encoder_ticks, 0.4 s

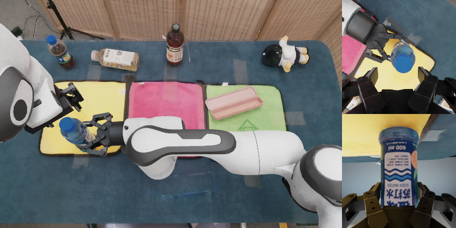R joints -31 94 71 -125 -3 183 35, 421 275 99, -5 97 -24, -100 -5 3, 59. L joints 9 -17 -5 -143 -2 126 101, 432 278 249, 0 0 -100, -63 78 0, 69. Camera 235 -11 836, 36 2 -93, 7 -100 1
1691,3122,2851,627,2019,4128,2448,59,2151,1852,1986,419,2026,3482,3200,69

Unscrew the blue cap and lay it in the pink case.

1695,3094,2847,636,2022,4134,2452,20,2154,1852,1988,379,2025,3523,3206,60
